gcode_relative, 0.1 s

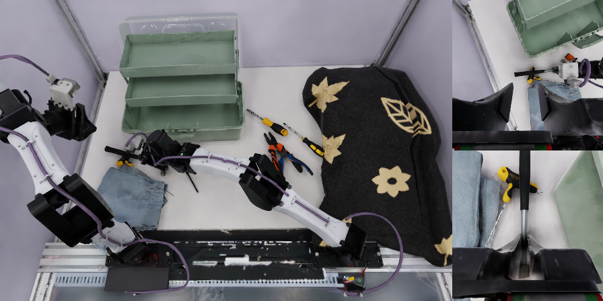R 323 314 21, 32 75 -58, 95 -26 18, 12. L 321 448 252, 74 -29 -61, -36 -93 1, 43. Camera -175 10 948, 50 4 -86, 1 -100 -4

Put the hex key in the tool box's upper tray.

T1 G91 G1 X-2.4 Y-1.9 Z13.1 A0.1 B-0.1 C-0.1 S0.0
T2 G91 G1 X0.0 Y0.0 Z0.0 A0.0 B0.0 C0.0 S44.5
